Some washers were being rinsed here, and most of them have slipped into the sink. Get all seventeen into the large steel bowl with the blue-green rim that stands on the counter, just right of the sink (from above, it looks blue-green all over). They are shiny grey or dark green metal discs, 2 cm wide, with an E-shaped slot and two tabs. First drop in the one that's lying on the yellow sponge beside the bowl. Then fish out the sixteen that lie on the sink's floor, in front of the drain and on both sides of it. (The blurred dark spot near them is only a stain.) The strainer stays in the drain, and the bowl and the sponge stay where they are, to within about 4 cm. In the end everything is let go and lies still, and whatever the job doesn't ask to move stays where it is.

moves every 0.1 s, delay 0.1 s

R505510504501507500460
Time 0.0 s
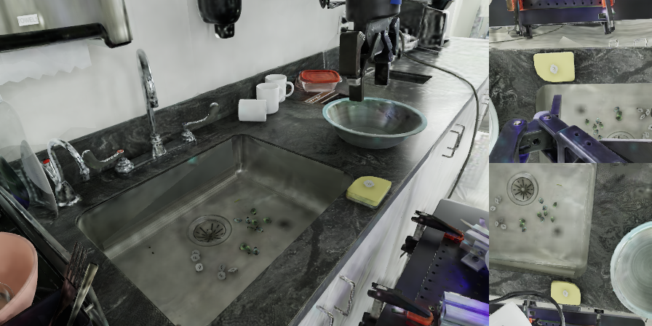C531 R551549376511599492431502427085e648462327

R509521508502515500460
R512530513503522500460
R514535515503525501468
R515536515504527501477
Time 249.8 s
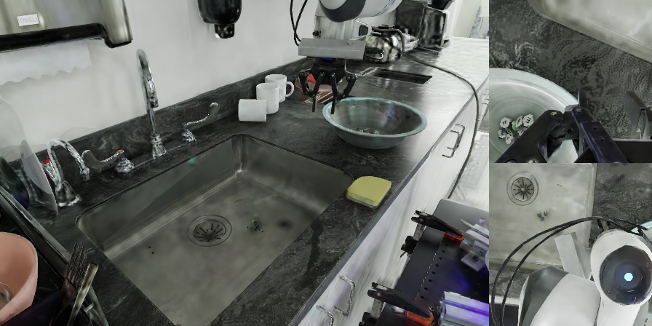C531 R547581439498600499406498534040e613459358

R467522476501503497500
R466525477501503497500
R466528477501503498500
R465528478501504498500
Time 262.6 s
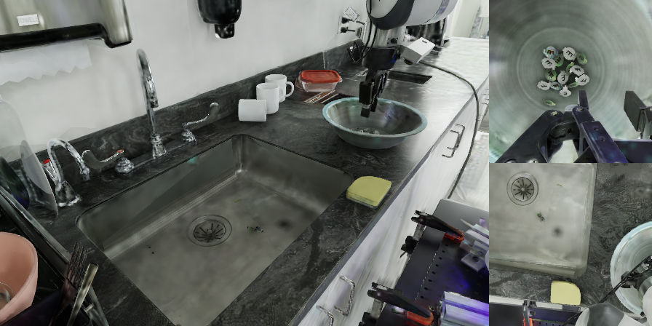C531 R578583446498600500440499420040e624458355

R467484471500487497500
R468497473500487496500
R468505474500487495500
R469509475500486496500
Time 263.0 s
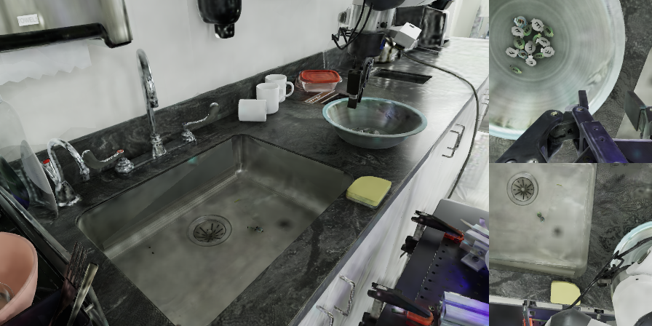C531 R565576438496600500451499413040e627457349

R469514476500486496500
R469518478500486496500
R468522480500486497500
R466525481500486498500
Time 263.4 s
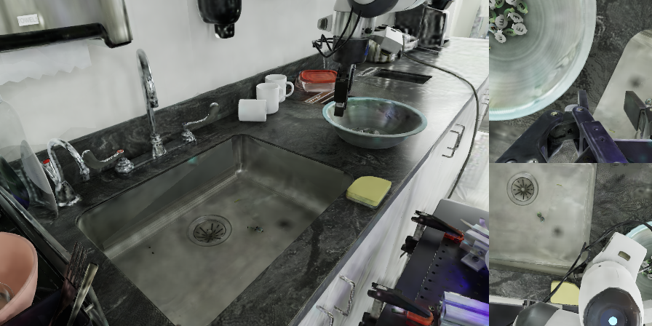C531 R555578430498600500464499407040e624457350

R465527482500486498500
R464528483500486499500
R464529484500486499500
R464530484500486499500
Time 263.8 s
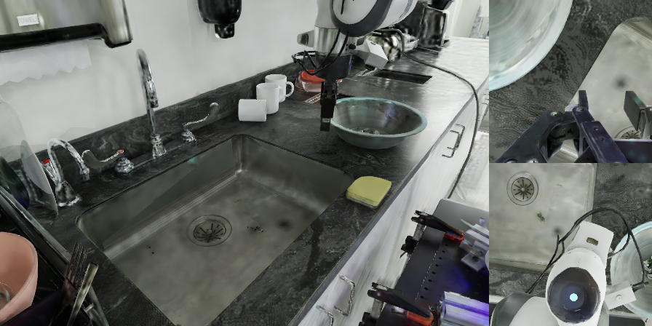C531 R545584424499600500478500402040e618458353

R464531485499486499500
R464532485499486499500
R464533486500486499500
R464534487500486499500
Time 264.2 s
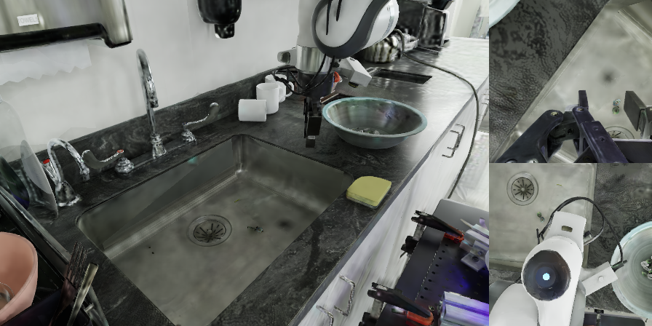C531 R535592418499600500492500400040e610459356

R465535486500486499500
R465536486500486499500
R466537487500486499500
R467538487500486499500
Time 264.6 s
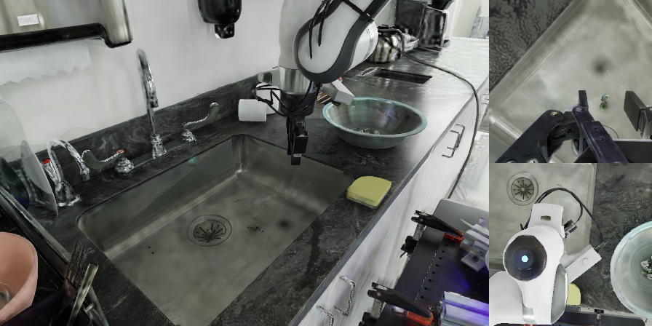C531 R524602412499600500508500400040e600463360

R468539488500486499500
R468540488500486499500
R469542488500486499500
R470543489500486499500
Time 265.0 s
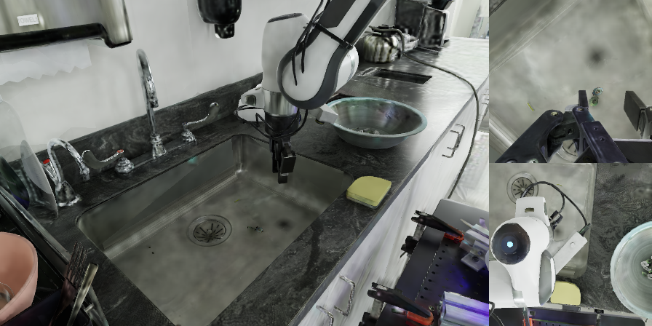C531 R517610408499600500520500402040e591467363

R472545490500485499500
R474547491500485499500
R478549493501485499500
R482549496501486499500
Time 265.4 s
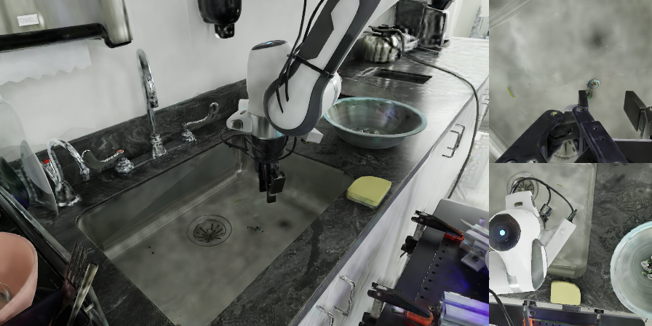C531 R510621404499600499534499406040e582473366

R488539499501489499500
R493535502502493499500
R496530503502495499500
R497527503502497499500
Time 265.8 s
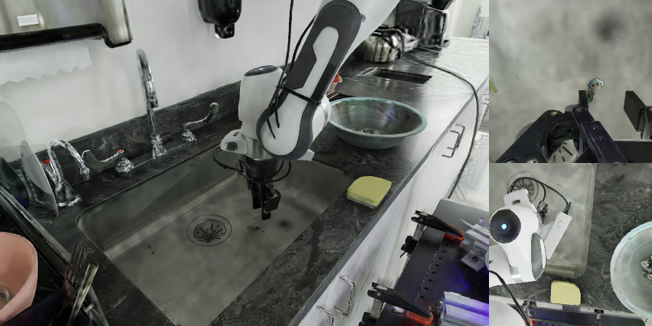C531 R507632402499600498542499409040e574480370

R498525503502497499500
R498522503502498499500
R498520503
R499518502
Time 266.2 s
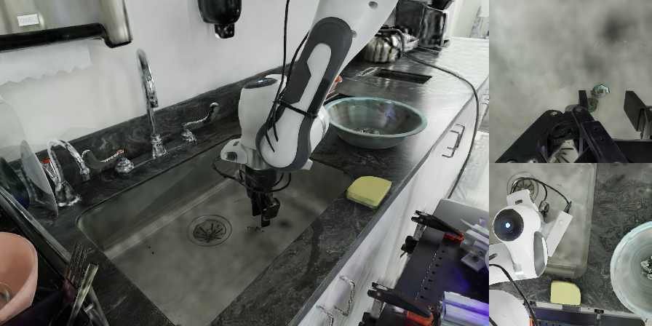C531 R506638402500600498542499409040e571484371

R499514502
R499514502
R499514502
R499513502
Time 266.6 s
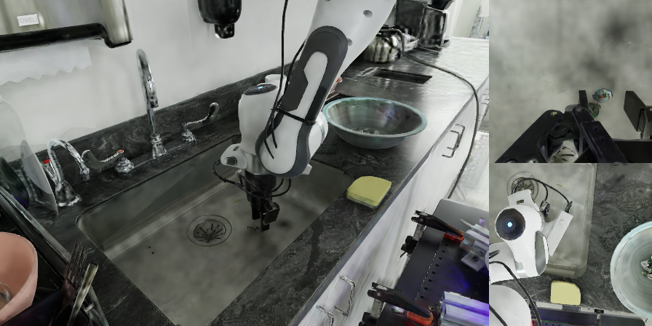C531 R506641402500600498542499409040e569485372

R500512502
R500509502
R500507502
R500506502
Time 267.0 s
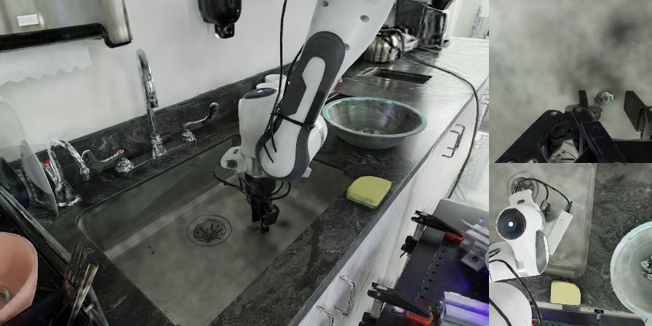C531 R506643403500600498542499409040e568487373

R500505502
R500505502
R501504501
R501503501
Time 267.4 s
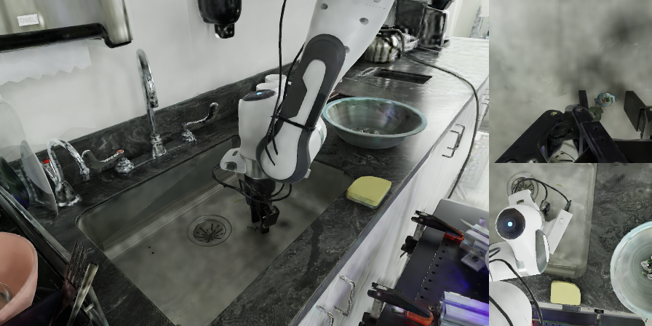C531 R506643403500600499545499411040e568487373

R500501501
hold
hold
hold
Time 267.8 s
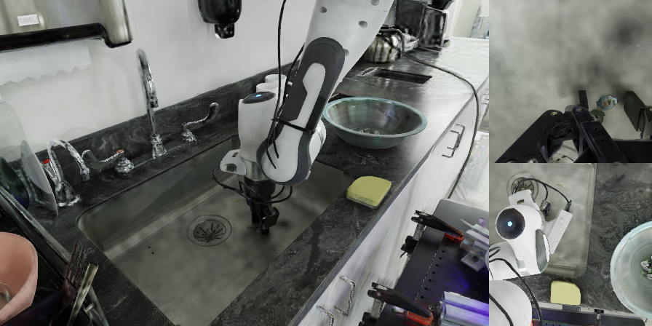C531 R506644403500600500544500410040e567488373

hold
hold
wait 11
R501499499499499500460
R501499499499499500460
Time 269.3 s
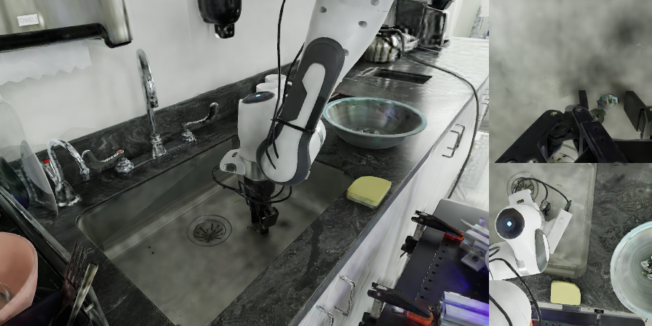C531 R506644403500600500544500410036e567488373

R501499499499499500463
R501499499499499500473
R501499499499499500479
R501499500499499500479
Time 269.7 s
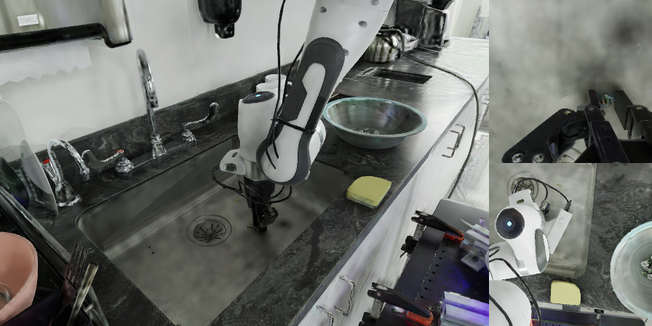C531 R506644403500600500544500410021e567488373

R501499499499499500479
hold
hold
hold
hold
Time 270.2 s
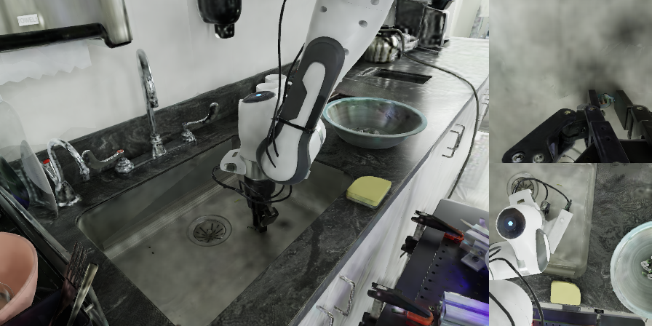C531 R506644403500600500545500411021e567488373

hold
hold
hold
hold
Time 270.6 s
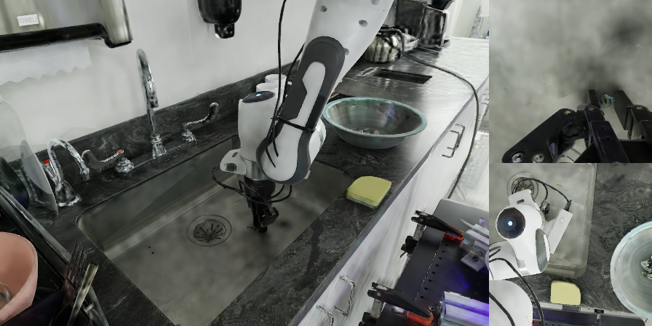C531 R506644403500600499545499411021e568487373

R500484500
R501470500
R507448505
R514431508501499500490
R526423515500498500490
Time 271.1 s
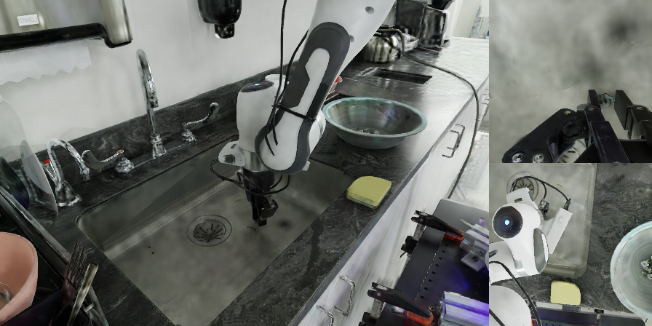C531 R506637404501600499545499411021e572483371

R536422519500497501490
R545427524
R550432526500497501490
R552438526
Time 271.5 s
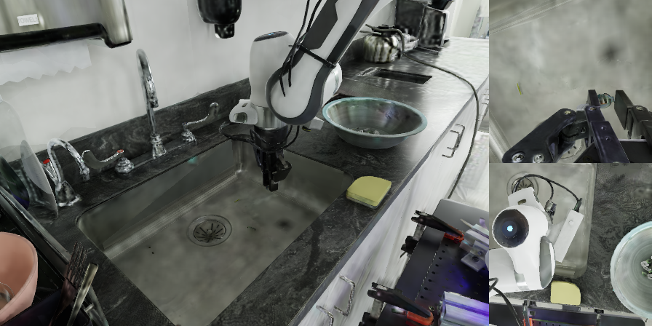C531 R517612413501600500548499412021e589469366

R552442526500498501490
R553446528500498501490
R554448530500498502490
R547457528500498502490
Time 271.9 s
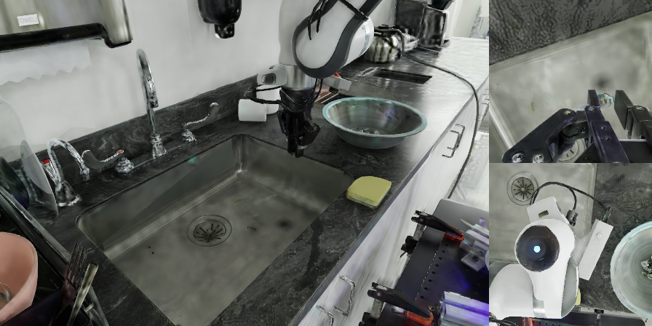C531 R531597421502600500550499413021e603462361

R540465524499497502490
R534473521499497502490
R531478520499497502490
R531481522500498502490
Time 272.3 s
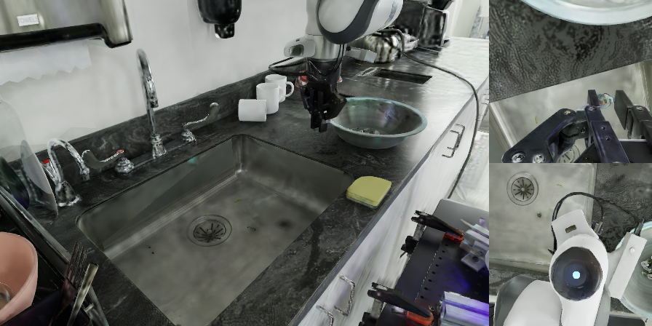C531 R546586430502600500553499415021e614458355

R532483524500498502490
R533484525500498502490
R534486526500497502490
R534489527501497501490
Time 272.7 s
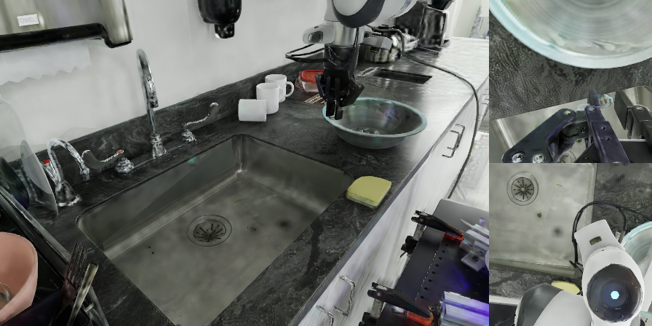C531 R555582436501600499555499416021e618458354

R535491528501497501490
R536495529501497501490
R537498530501497500490
R537504531501497500490
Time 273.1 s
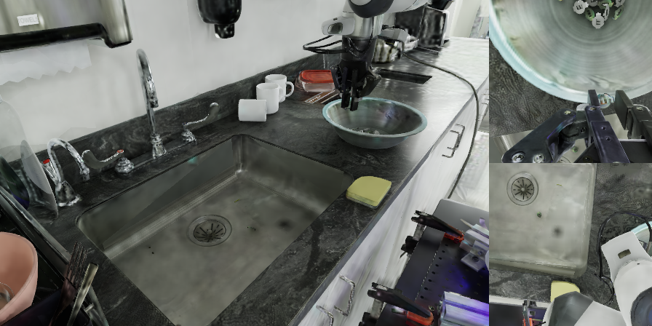C531 R566579443500600499557499418021e621458353

R536508532501497500490
R534514532501497500490
R532521533502497499490
R529528534502497499490
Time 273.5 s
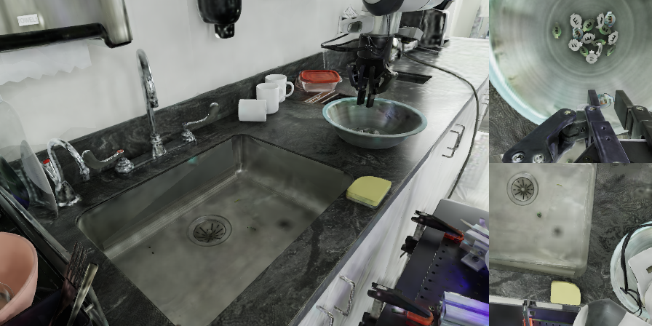C531 R580581449500600498560498420021e622458356

R526534535502497500490
R522537533502497500490
R517536530502498500490
R512532528
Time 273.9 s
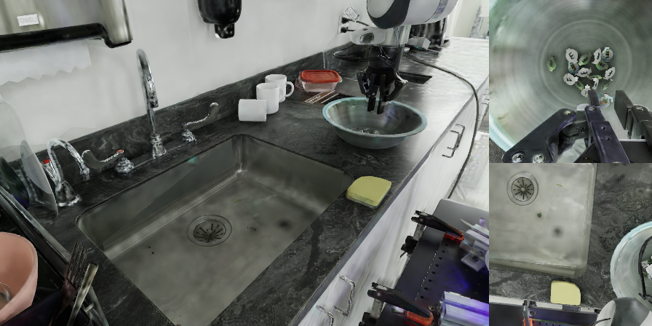C531 R588590455501600497563498422021e619459361

R505522524
R502518523503500501490
R501516522503500501490
R501515521503500501490
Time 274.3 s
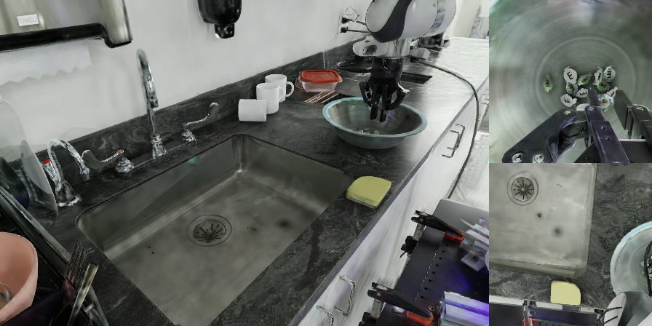C531 R591595456501600497564497423021e617460366

R502515521503500501490
R502514520503500501490
R502514520503500501490
R502513520
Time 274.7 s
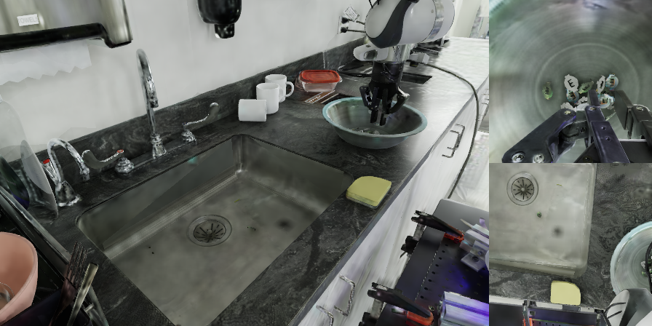C531 R592598457501600497565497424021e616461368

R502513520
R501510519
R499508518
R498506518503501501490
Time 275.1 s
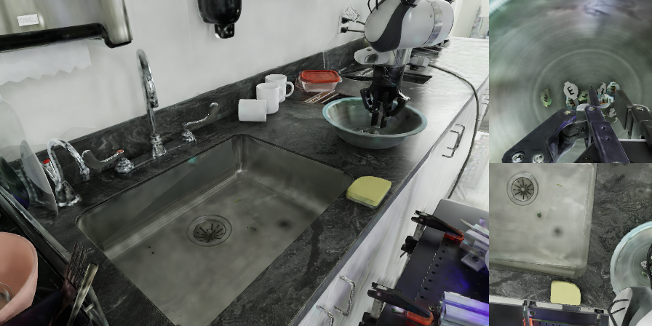C531 R593600458501600497565497424021e615462370

R498505517503501501490
R498504517503501501490
R498504517503501501490
R499505514
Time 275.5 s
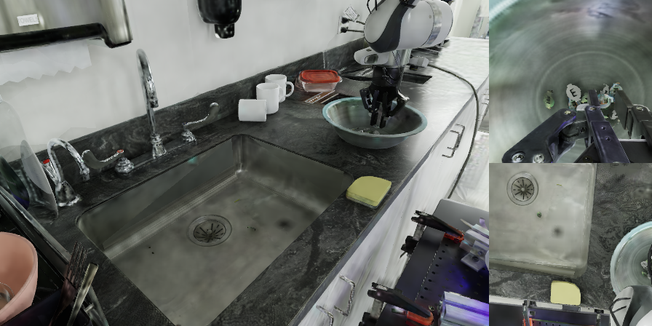C531 R592600460500600499565499424021e614462371

R499504510
R499503505
R499501501
R498499499
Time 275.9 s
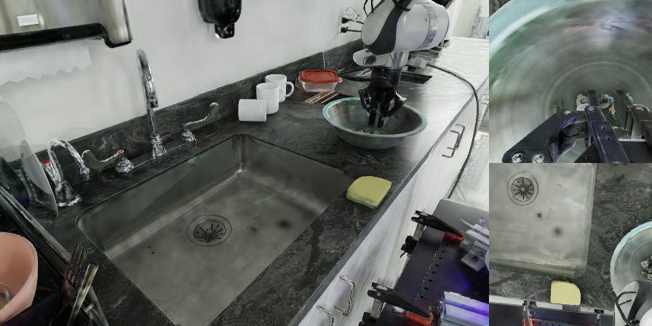C531 R593602463500600500565500424021e613463373

R498498498
R499498498
R499498498
R500498498
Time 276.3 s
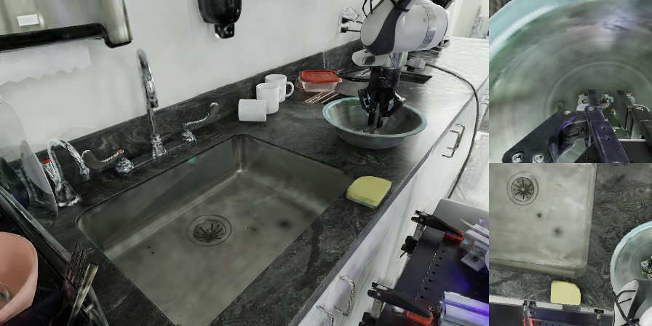C531 R592602463500600500565500424021e612463373

R500498498
R500498498
R500498498
R500498498
R500498498
R500498498
R500499497
R500500497
R501500497
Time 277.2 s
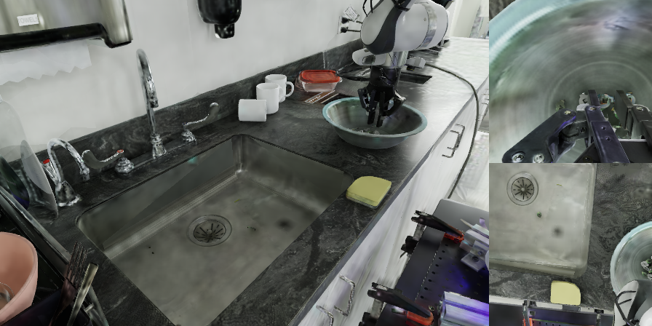C531 R592601463500600500565500424021e612463373

R501500498
R500500499
hold
hold
R500495500499500500519
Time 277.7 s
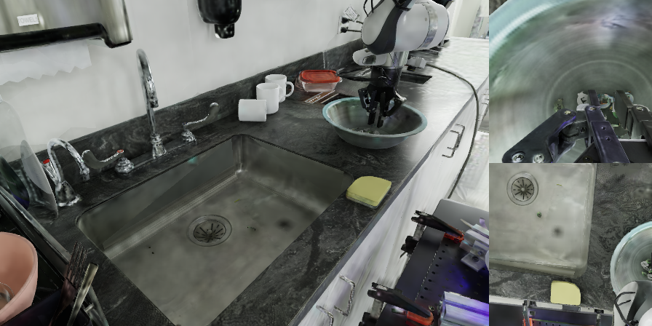C531 R592601463500600500565500424021e613463372

R500490500499500500519
R487472491499500500519
R473455482500499500511
R458446473
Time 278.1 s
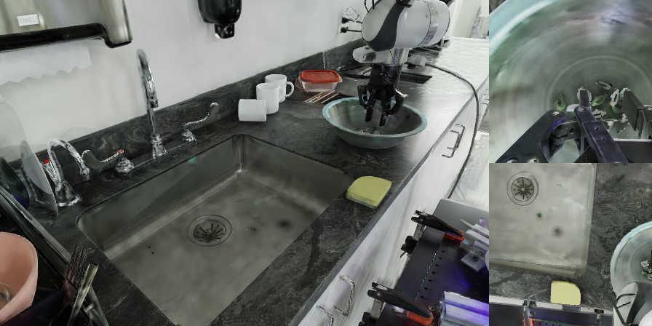C531 R590597461499600499565500424039e615461368

R449444466500498498500
R452456464
R459470467501499497500
R466483471501499497500
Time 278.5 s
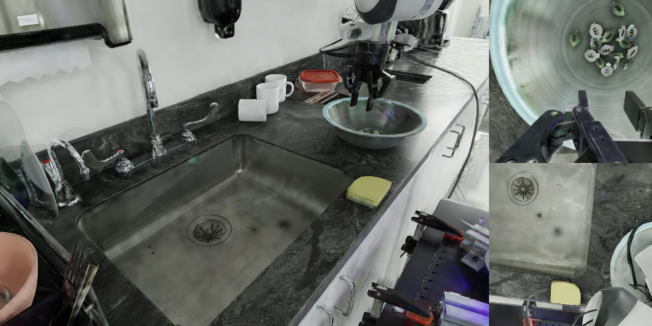C531 R575583453497600499567501426039e619459359

R470491474501499497500
R469496476500499497500
R468498477501499496500
R466501477501500496500
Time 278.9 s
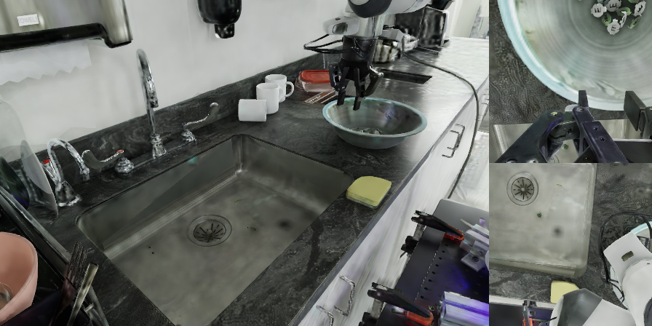C531 R563580444497600499569501428039e620458355

R465504476501500497500
R465507477501499497500
R465510478501499497500
R464514480
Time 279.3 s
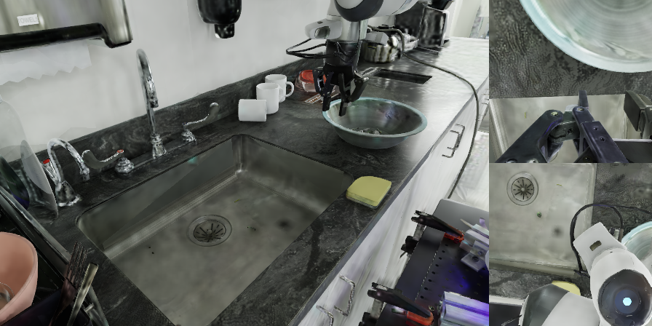C531 R552580435498600499571501430039e619458354

R463518481501500498500
R462522483
R460525484501500499500
R459528485501500499500
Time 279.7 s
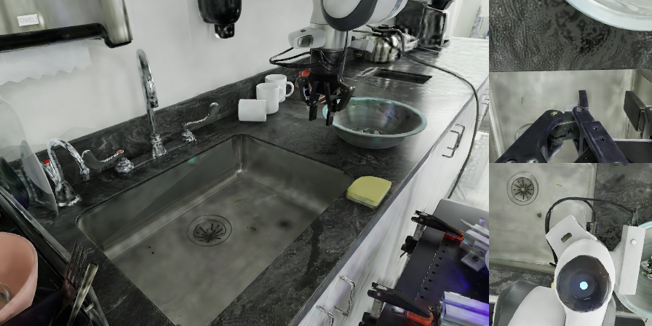C531 R543583427499600499573500431039e615458354

R458529485
R457530486501500499500
R456531486
R456532487501500500500
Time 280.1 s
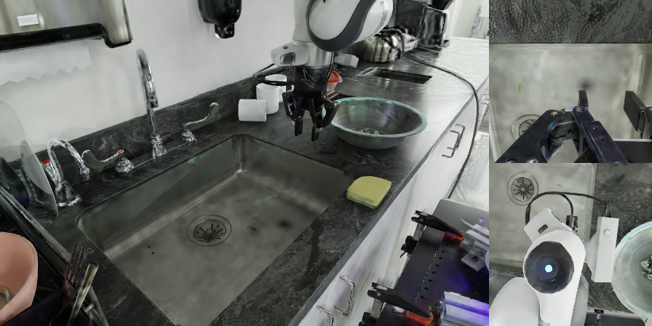C531 R532591419500600499574499433039e608460357

R457534487500500500500
R458536487500499500500
R458537487
R458539487
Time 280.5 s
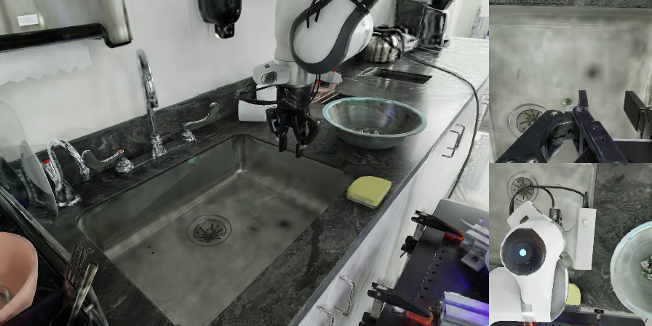C531 R523598413500600499576499435039e600462360

R459540487500500500500
R460542488
R461544489501499500500
R462546489
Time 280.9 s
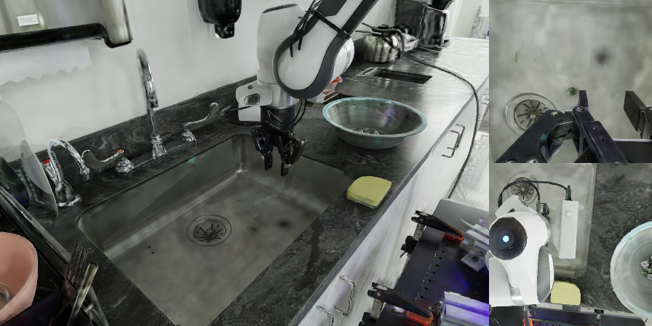C531 R515606408500600499577499436039e593466363

R463547490501499500500
R466549491
R468551493501499499500
R472553495501499499500
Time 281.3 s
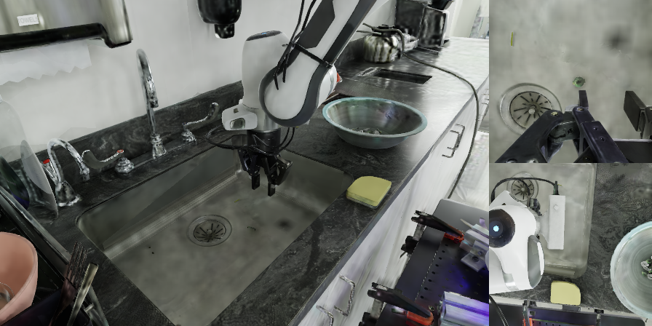C531 R507617404500600499578499438039e583472366

R476553497501498500500
R481544500
R485540502
R488535503
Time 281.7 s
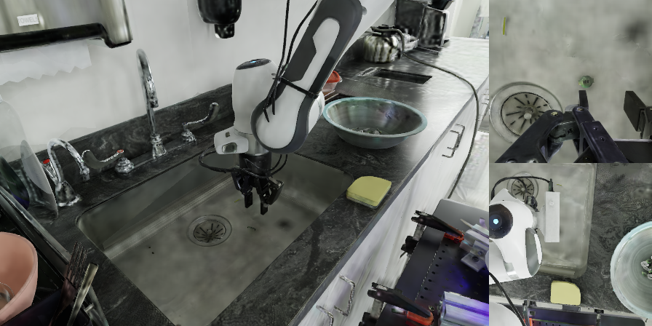C531 R503629402500600498579499439039e575479369

R489532503
R490530502
R491527502
R491525502
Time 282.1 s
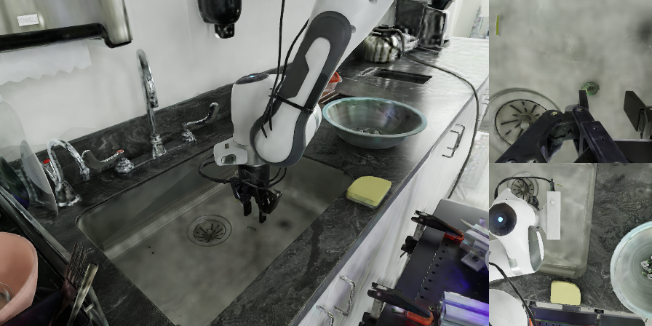C531 R503636402500600498580499440039e571483372

R491523502
R492519502
R492519502
R493519502
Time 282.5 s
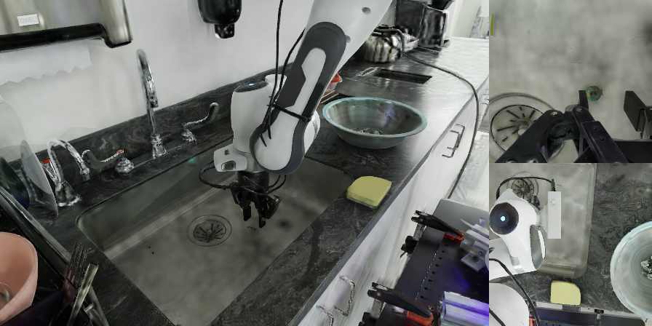C531 R502639402500600498580499440039e569485372

R493519502
R493517502
R493515502
R493512502
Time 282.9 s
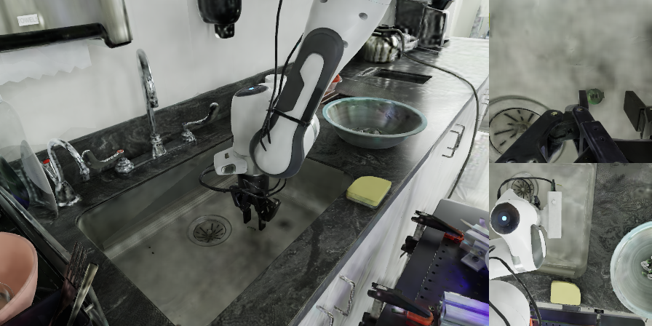C531 R502641402500600498580499440039e568487373

R493511502
R494510501
R496508501
R497504500
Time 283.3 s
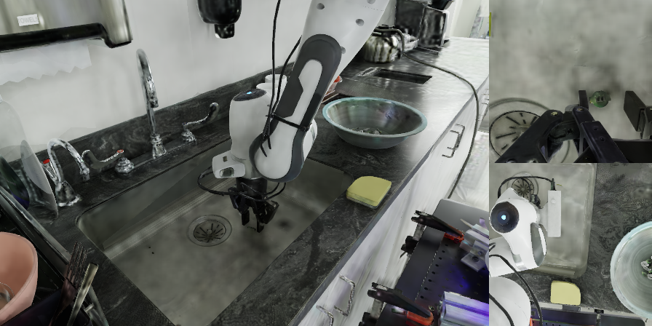C531 R501643402500600500579500439039e567489374

hold
R500498499
R501497499
R502497499
